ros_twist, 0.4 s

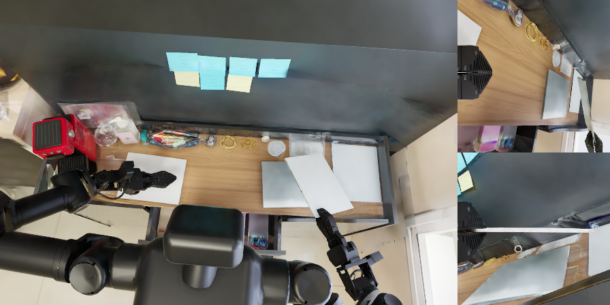R 217 -364 144, 89 43 -14, -29 32 -90, 4. L 308 166 90, 27 -82 -50, -95 -31 0, 0. Camera 19 -48 1214, 34 1 -94, 8 -100 2

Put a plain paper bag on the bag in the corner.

right_twist: {linear: {x: 0.001, y: -0.050, z: -0.021}, angular: {x: -0.33, y: -0.09, z: -0.13}}
right_gripper: {position: 0.000}
left_twist: {linear: {x: 0.000, y: 0.000, z: 0.000}, angular: {x: 0.00, y: 0.00, z: 0.00}}
left_gripper: {position: 0.000}
